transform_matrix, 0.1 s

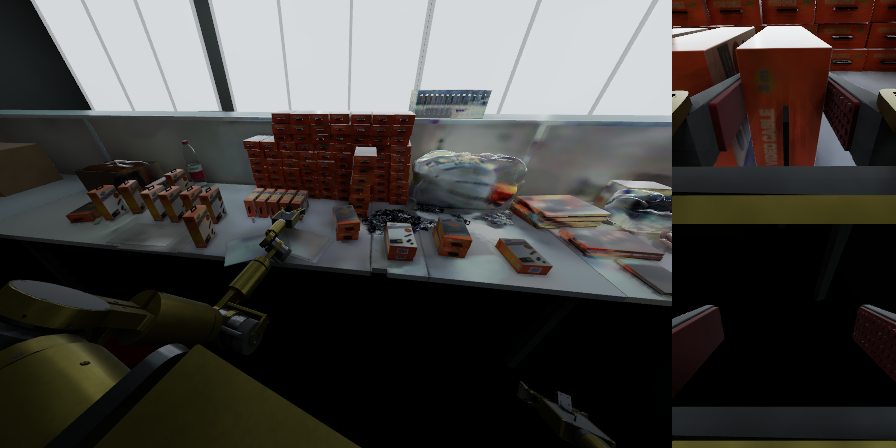R 560 -431 -223, 74 -2 -67, -2 -100 0, 83. L 823 611 68, 95 28 -15, 29 -96 -1, 47. Base. Head 25 33. Camera 50 25 587, 76 36 -55, 42 -91 -1
right matrix: 0.670 -0.023 0.742 0.560 -0.015 -1.000 -0.017 -0.431 0.743 0.000 -0.670 -0.223; gripper: 0.083
left matrix: 0.147 0.287 0.946 0.823 0.038 -0.958 0.285 0.611 0.988 -0.006 -0.152 0.068; gripper: 0.047
base: 0.000 0.000 0.000
head: 0.437 0.574

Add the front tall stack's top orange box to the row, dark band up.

right matrix: 0.670 -0.023 0.742 0.560 -0.016 -1.000 -0.017 -0.431 0.742 0.000 -0.670 -0.223
left gripper: 0.060
head: 0.435 0.574
